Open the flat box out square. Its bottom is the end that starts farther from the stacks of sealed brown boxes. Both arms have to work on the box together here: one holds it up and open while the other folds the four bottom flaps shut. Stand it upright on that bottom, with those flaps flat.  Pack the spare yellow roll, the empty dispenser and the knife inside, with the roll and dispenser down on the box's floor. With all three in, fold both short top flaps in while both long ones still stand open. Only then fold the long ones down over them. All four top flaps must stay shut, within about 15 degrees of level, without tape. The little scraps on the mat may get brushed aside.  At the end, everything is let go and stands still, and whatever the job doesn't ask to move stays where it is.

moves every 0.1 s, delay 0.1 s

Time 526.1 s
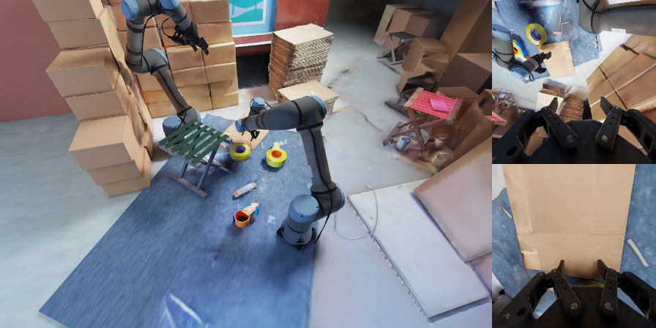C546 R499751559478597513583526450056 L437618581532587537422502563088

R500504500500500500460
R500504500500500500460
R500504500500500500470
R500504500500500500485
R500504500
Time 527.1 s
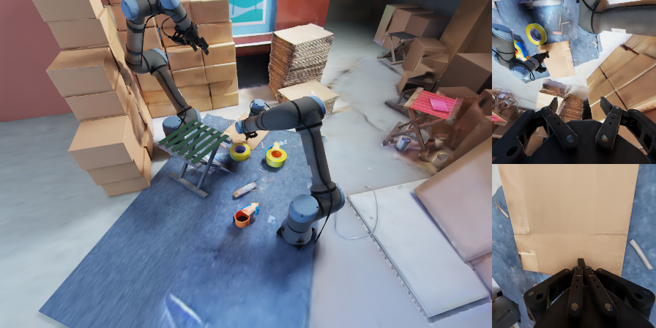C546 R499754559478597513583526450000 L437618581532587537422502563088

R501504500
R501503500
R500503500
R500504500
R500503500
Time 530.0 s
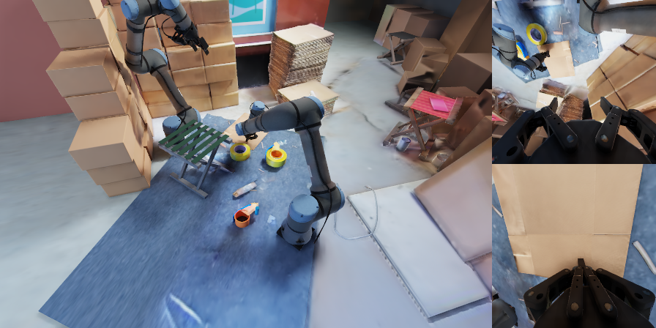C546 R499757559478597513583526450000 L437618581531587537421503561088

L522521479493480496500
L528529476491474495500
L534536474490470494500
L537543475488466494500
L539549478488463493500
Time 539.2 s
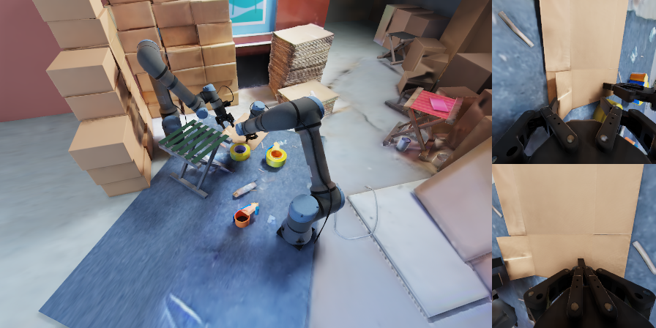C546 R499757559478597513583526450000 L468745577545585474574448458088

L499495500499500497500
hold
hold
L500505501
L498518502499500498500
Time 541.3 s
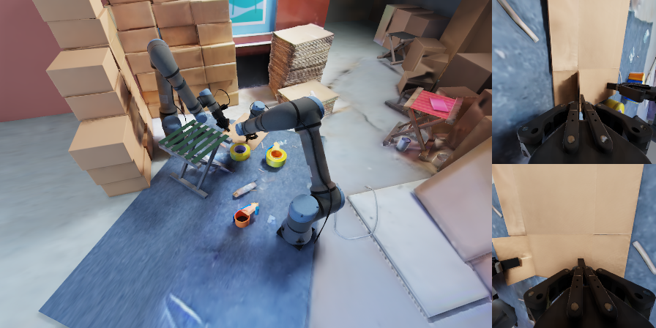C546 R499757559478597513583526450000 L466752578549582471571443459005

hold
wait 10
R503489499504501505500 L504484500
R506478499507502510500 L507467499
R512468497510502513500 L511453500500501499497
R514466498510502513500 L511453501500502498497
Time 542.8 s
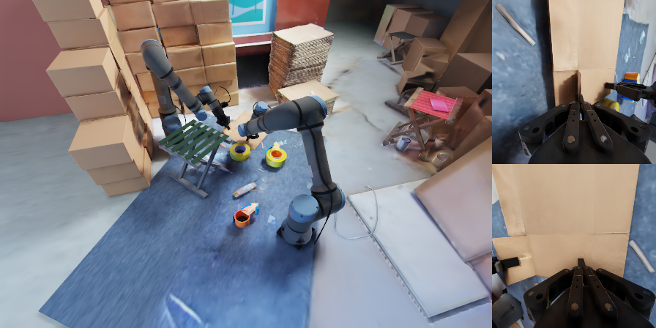C546 R500753559471594519580534451000 L468745578549582471571443459003

R518465496510502514500 L512451504499503496497
R519464497510502515500 L512450507499504494497
R522463495511502515500 L513449510498505492497
R523462495511503515500 L513449511499507490497
R526462494511503515500 L513448512498507490497
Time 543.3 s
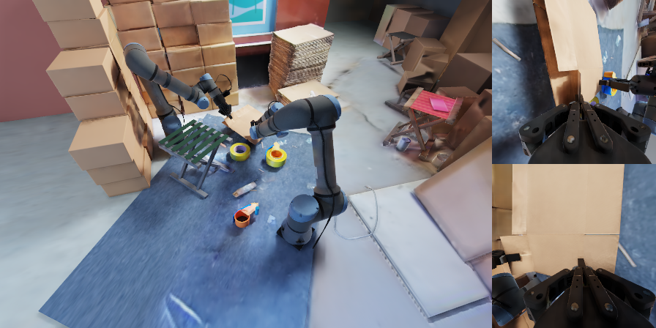C546 R509738557453581534568558456000 L473723580554578467564437456003

R526462495511503515500 L513448512498507490497
R528462494511502515500 L513448512498507490497
R529462493511502515500 L513449512499507490497
R531462493511503515500 L513449512499508490497
R531462492511503515500 L513448512498507490497
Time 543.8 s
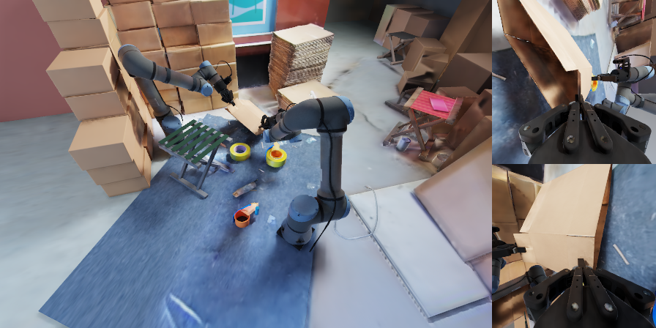C546 R521721554437561548550579465000 L479700585561568458548427451003

R532462492511503515500 L513449512498507490497
R533462492511502515500 L513449512498507490497
R534464492511502515500 L513449512498508490497
R535464492511502515500 L513449512498507490497
R535464491511503515500 L513449512498507490497
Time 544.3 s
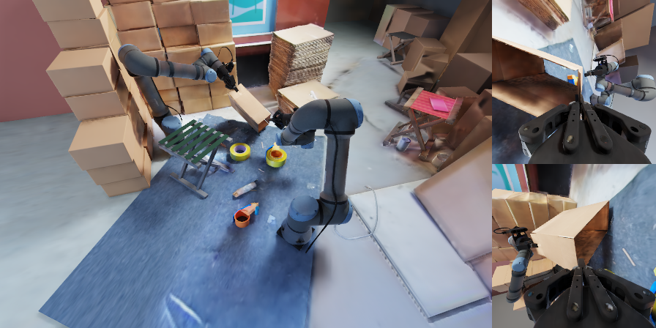C546 R536704551428535560528594479000 L485677590565556448530419449003

R536464491510503515500 L513449512498507491497
R523477494507502509500 L508467508499505494497
R511490498503500504500 L503486504500502497497
hold
hold
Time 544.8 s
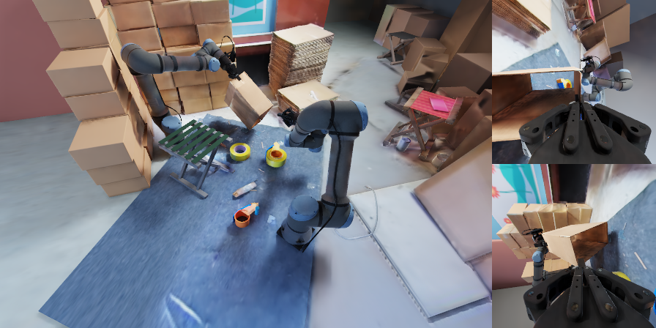C546 R547694548426517564513598488000 L488662593566549443518416449003

hold
hold
L500507501496498503497
L500524501489493509497
L499539501482488515497
L498538501484489514497
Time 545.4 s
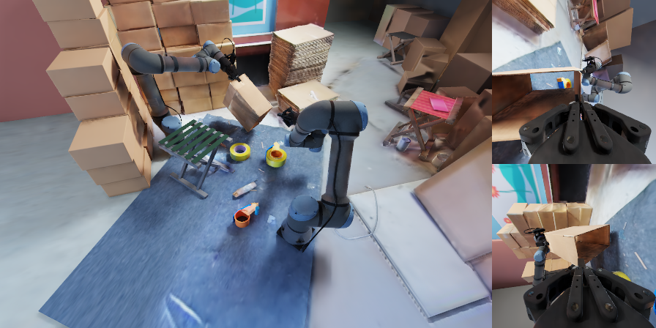C546 R547694548426517564513598489000 L488669593566548442529413460003

L499520501491494508497
L500506501498498503497
hold
hold
hold
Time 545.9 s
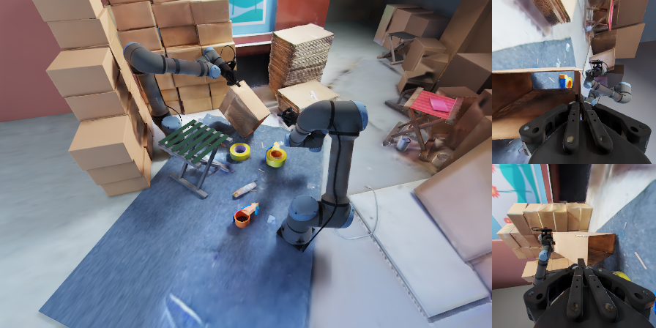C546 R547694548425517564513598489000 L488674594566549442537413469003

L501501499500501500514
L502501498500500500509
L502502498500500500509
L502501499
hold
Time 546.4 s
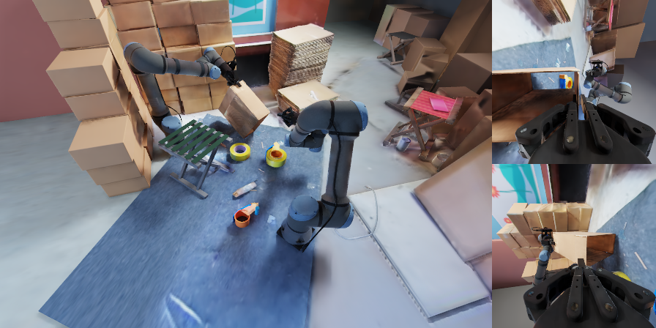C546 R547694548425517564513598489000 L488674593565549442537413469011

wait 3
L504503497
L512509490
L519515484
L517514484
L509508491
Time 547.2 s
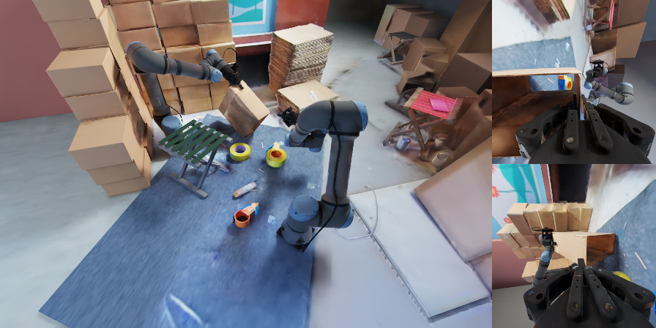C546 R547694548425517564513599489000 L494678589566549442537413468011

L502502497
hold
hold
hold
L501501500500500499488
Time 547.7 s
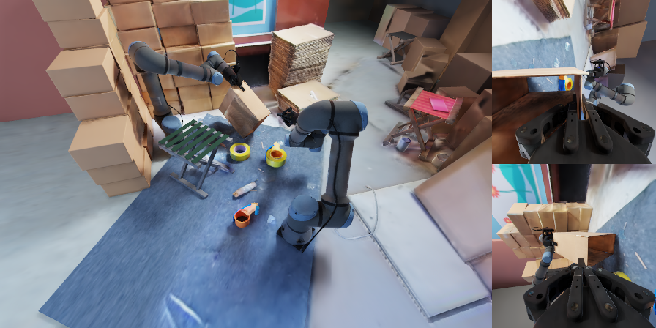C546 R547694548425517564513599489000 L494678588565549442537413469011

L501501499500500499488
L502502498500500500489
L501502499
hold
hold
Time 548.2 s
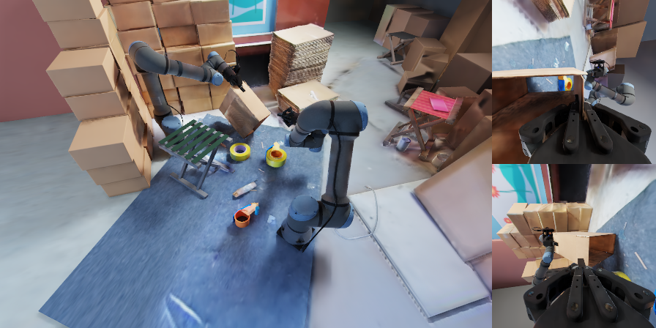C546 R547694548425517564513599489000 L495678588566548442537412468003

hold
hold
L501480500
L503458499
L504439499
L504438499
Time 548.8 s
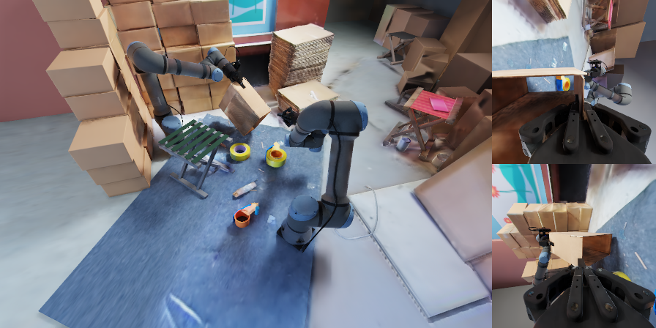C546 R547694548425517564513599489000 L496670588565549442537413469003

L504438499500500499497
L505438498
L504439498
L504439498
L504439499
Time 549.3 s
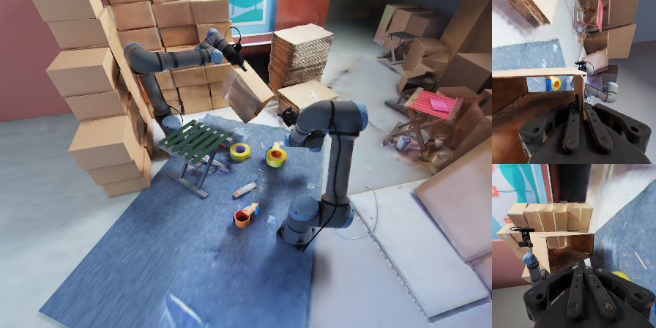C546 R547694548425517564513599489000 L498640587566548442537412469003

L504439499
L504439499500500499497
L504440499
L505440498
L505440498
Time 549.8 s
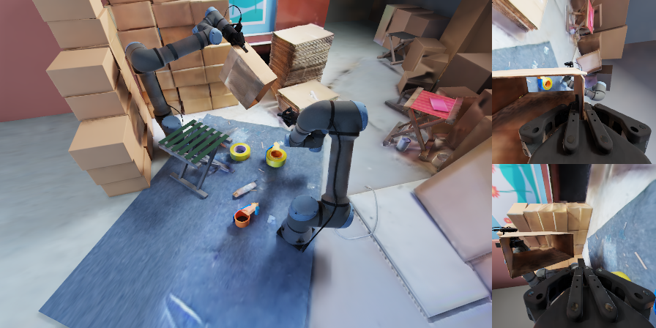C546 R547694548425517564513599489000 L500612587566548442536412469003

L503461499
L501483500
hold
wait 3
R492500510
R471499535502500502500
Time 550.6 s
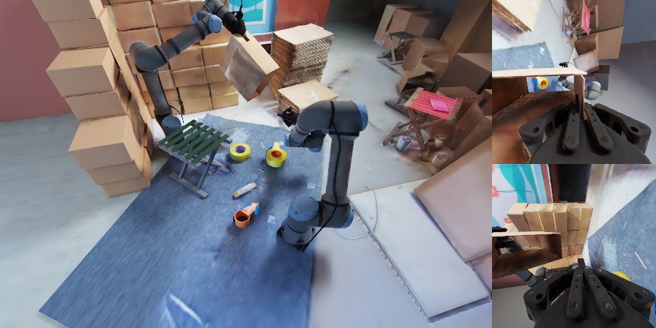C546 R547694548425517564513599489000 L500603586566548442536412469003

R440499564505500504500
R413499580507500507500
R400500577507500508500
R405500560506500509500
R431500536504499507500
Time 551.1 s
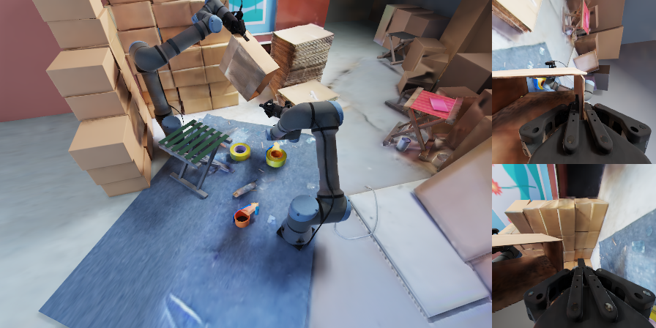C546 R511693579425504566503600498000 L500603586566548442536412469003

R466500515502499504500
R491501503
hold
hold
hold
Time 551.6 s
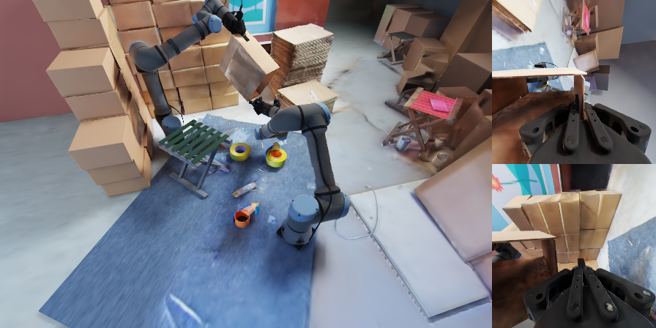C546 R503693583424500565500600500000 L500603586566548442536412469003

hold
R502496498 L498505502
R504490497 L496509503
R506485495 L494513504
R507483495 L494512504
R507483494 L495513505
R507483495 L495512505
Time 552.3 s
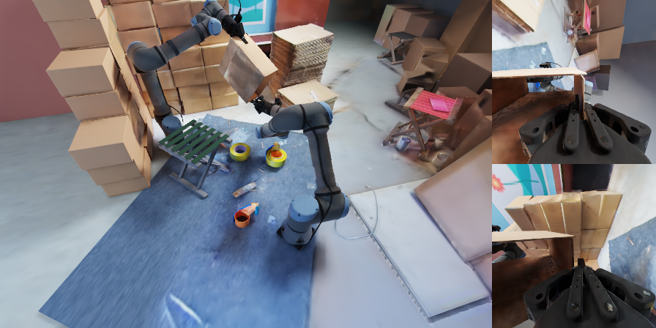C546 R505688581424500565500600500000 L498608588566548442536412469003

R505486496 L496510503
R503486498 L498510501
R501484500 L500512500
R500483501 L501513499
R498485502 L502511498
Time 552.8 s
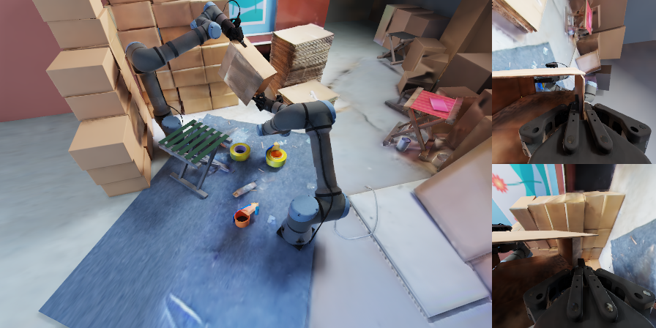C546 R506682580424500565500600499000 L497613589566548442536412469003

R496486503 L503509496
R496489503 L504507496
R497492503 L503504497
R499496501 L502501499
R499496500
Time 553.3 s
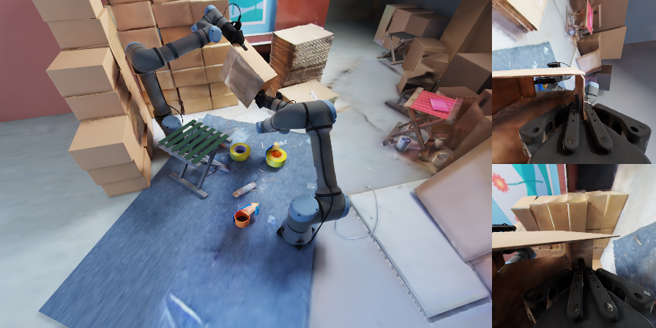C546 R505679581424500565500600500000 L498615588566547442536412469003

R503494497 L497504502
R507491494 L494507505
R510488491 L491509507
R511488491 L491508508
R511488491 L491509507
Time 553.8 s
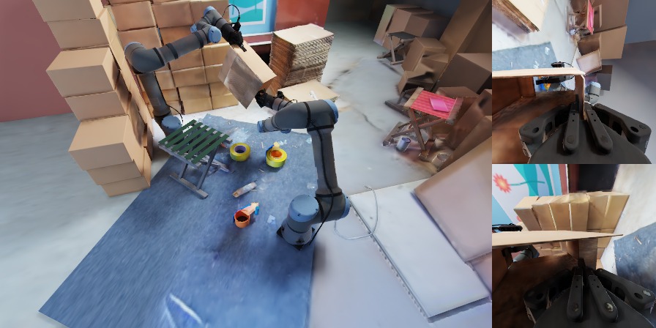C546 R508676579424500565500600500000 L496618590566548442536412469003

R511489491 L491509507
R511489491 L491509507
R511488491 L491508508
R511488491 L491509508
R511488491 L491509507
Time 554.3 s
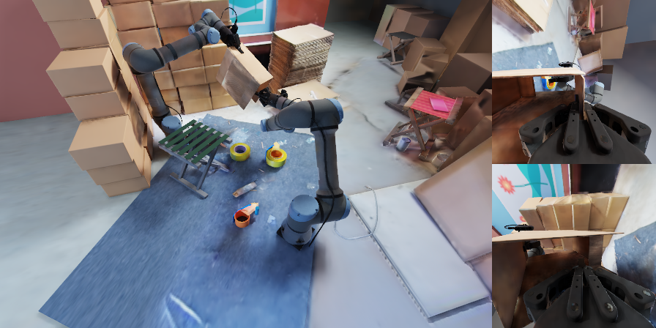C546 R512672575424500565500600500000 L492622593566548442536412469003

R511488491 L491509507
R511488491 L491508507
R507491494 L494506505
R507491494 L494507505
R508490494 L493508505
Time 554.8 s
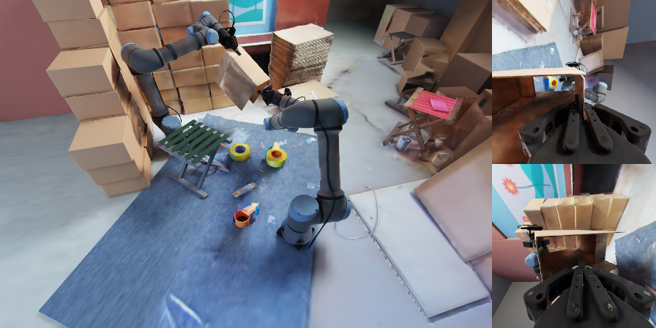C546 R516668572424500565500600500000 L489625596566548442536412469003

R511487491 L491509507
R510487491 L491509507
R510487491 L492509507
R507491494 L494507505
R506489495 L496508504
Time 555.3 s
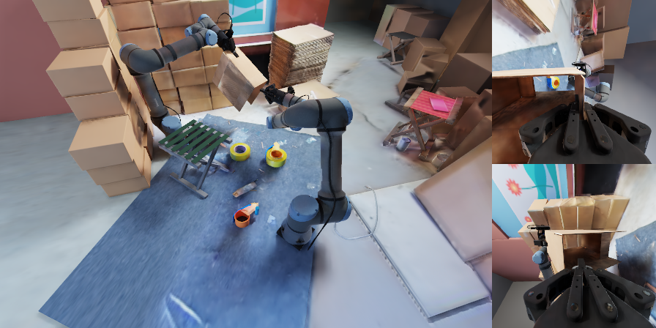C546 R520663569424500565500600500000 L485629599566548442536412468003

R506487496 L496511503
R507483494 L495514504
R507484495 L495513504
R500487500 L500509500
R494490505 L506507495
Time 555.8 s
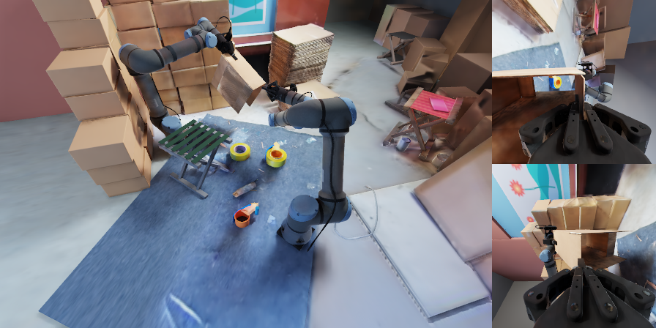C546 R522659567424500565500600499000 L483634601566548442536412469003

R491492507 L508505493
R491501507 L508499493
R493508507 L507493494
R492512507 L508488494
R492512506 L507487494
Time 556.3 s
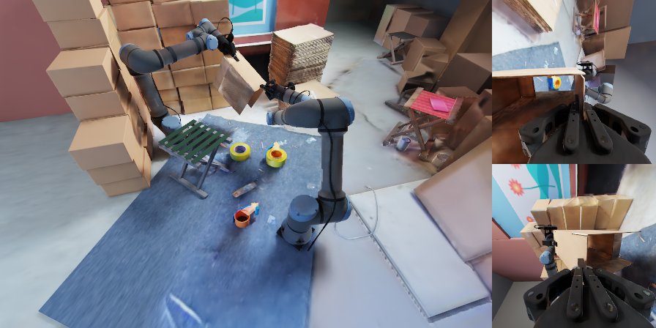C546 R519659570424500565500600500000 L486633598566548442536412469003

R494509505 L505490495
R492506506 L507493494
R491504508 L509494493
R489504509 L510494492
R491501508 L509498493
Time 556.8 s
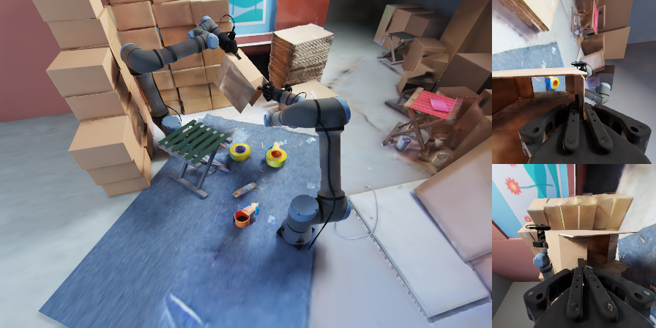C546 R515662573424500565500600500000 L489630595566548442536412469003

R491498507 L508500493
R493497505 L506502495
R496498504 L503502497
R499499502 L501501499
hold
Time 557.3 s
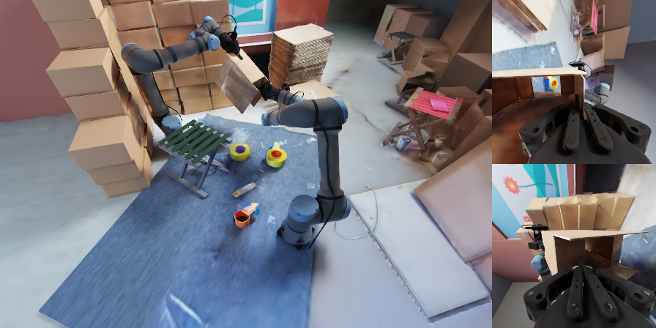C546 R513662575424500565500600500000 L492630593566547442536412469003

R504502498 L496498501
R509504496 L492495503
R514507494 L488493505
R515507494 L488492505
R515507494 L488493505
